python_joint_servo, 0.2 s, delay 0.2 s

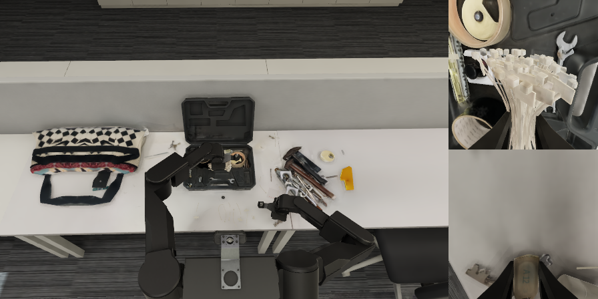R joints -36 52 61 -102 -47 33 72, 342 -242 7, 8 7 -99, 98 -21 6, 24. L joints 78 -10 -94 52 62 -40 -61, 572 30 95, 16 -7 -98, -99 -5 -16, 22. Camera -128 25 1306, 55 -2 -84, -2 -100 1
right.servo_j([-0.632, 0.914, 1.059, -1.776, -0.817, 0.569, 1.251])
right.gripper.move(0.024)
left.servo_j([1.368, -0.181, -1.644, 0.910, 1.076, -0.698, -1.068])
left.gripper.move(0.022)

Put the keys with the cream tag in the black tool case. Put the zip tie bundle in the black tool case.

right.gripper.move(0.000)
left.servo_j([1.315, -0.111, -1.698, 0.737, 0.938, -0.777, -0.899])
left.gripper.move(0.000)
